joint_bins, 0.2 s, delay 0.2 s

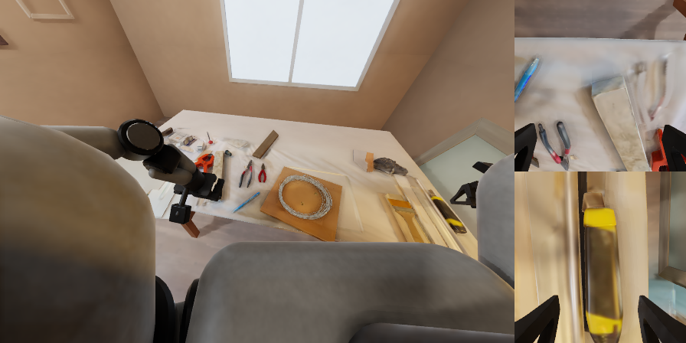R joints -42 92 -52 -71 75 45 -26, 332 -649 79, 27 -8 -96, -28 -96 1, 54. L joints -69 90 -78 -134 -70 -46 -32, 339 224 112, 25 -6 -97, 20 98 -1, 89. Torso joints 699. Base. Camera 64 60 502, 70 0 -72, 1 -100 1

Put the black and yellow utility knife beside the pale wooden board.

135 120 130 136 128 125 129 159 128 128 128 128 128 128 128 255 128 128 128 128
